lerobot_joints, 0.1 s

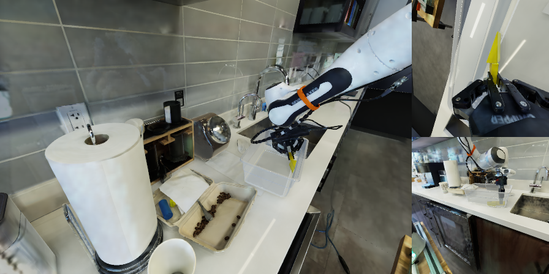R joints 7 24 -20 -110 -12 117 46, 525 -179 195, -32 -25 -91, 71 57 -41, 14. Camera 252 525 635, 70 -53 -47, -59 -80 2
{"j1.pos": 7.0, "j2.pos": 23.7, "j3.pos": -20.2, "j4.pos": -110.2, "j5.pos": -12.3, "j6.pos": 117.2, "j7.pos": 45.6, "grip.pos": 16}

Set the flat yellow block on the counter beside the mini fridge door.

{"j1.pos": 7.0, "j2.pos": 23.5, "j3.pos": -20.2, "j4.pos": -110.0, "j5.pos": -12.5, "j6.pos": 116.8, "j7.pos": 45.6, "grip.pos": 0}
